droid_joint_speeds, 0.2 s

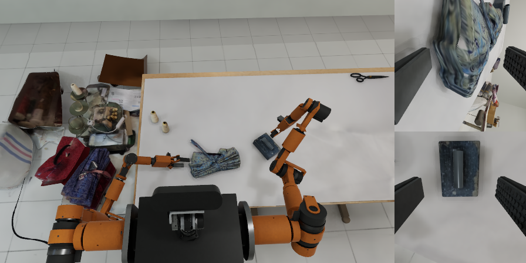R joints 146 -78 -64 -80 -11 130 -64, 516 -477 216, 12 7 -99, 52 -85 0, 71. L joints -92 -92 112 -94 -58 69 -18, 420 19 65, 9 -90 -44, 3 -44 90, 71. Camera -82 -19 1359, 48 -2 -88, -4 -100 1

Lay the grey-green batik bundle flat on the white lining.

[0.00, 0.00, 0.00, 0.00, 0.00, 0.00, 0.00, 0.00, 0.01, 0.02, 0.00, -0.04, -0.01, 0.02, -0.03, 0.00]
